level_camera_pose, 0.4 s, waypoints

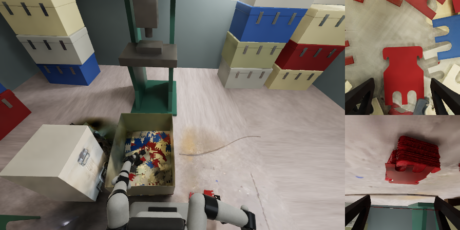R 349 1271 299, -5 74 67, -100 0 -8, 78. L -273 1263 604, 29 91 30, 59 8 -80, 69. Camera 1349, 2 72 69, 100 -3 0
R587818325495574567400500492078 L432816401529591530559508420069

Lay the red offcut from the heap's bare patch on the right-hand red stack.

R586820324493574567400499491044 L429818399529591531561508421070
